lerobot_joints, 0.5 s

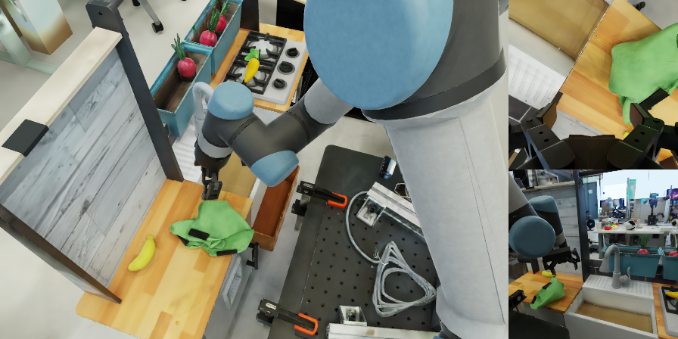R joints -205 -50 117 -170 -78 119, 600 -80 480, 28 9 -95, -59 80 -10, 85. Camera 314 304 1227, 20 -51 -83, -93 -37 0
{"j1.pos": -205.3, "j2.pos": -50.2, "j3.pos": 117.1, "j4.pos": -169.9, "j5.pos": -78.4, "j6.pos": 118.6, "grip.pos": 100}

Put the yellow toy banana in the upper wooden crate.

{"j1.pos": -193.5, "j2.pos": -43.7, "j3.pos": 112.3, "j4.pos": -175.1, "j5.pos": -75.8, "j6.pos": 90.6, "grip.pos": 100}
